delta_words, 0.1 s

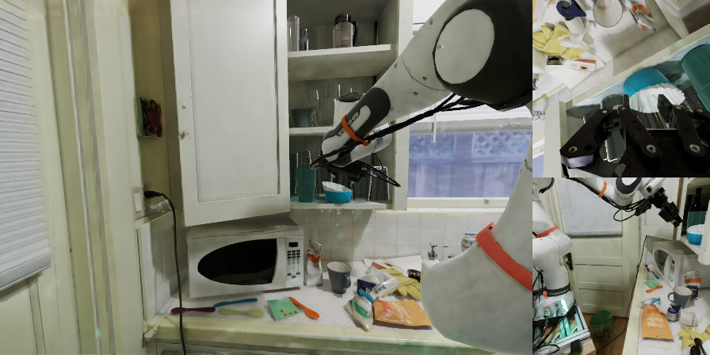R 282 106 898, 16 74 65, -81 -28 51, 44. Camera 563, 0 9 100, 100 2 0

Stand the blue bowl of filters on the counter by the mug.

R right 23 up 12 away 23 tipnear 3 cw 9 open 1
